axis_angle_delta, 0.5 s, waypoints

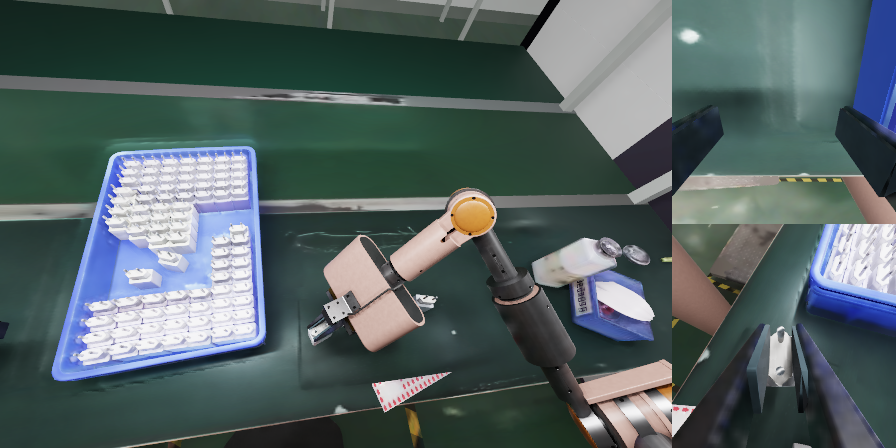R 408 -105 104, -28 61 -74, 92 38 -3, 13. L 458 405 97, 3 -3 -100, 2 -100 3, 78. Camera 346 -63 572, 47 -17 -86, -13 -98 13

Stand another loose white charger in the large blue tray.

right position: 6.9 10.1 6.0; rotation: 0.01 -0.06 -1.00 19.1; gripper: 0.0
left position: 0.0 0.0 0.0
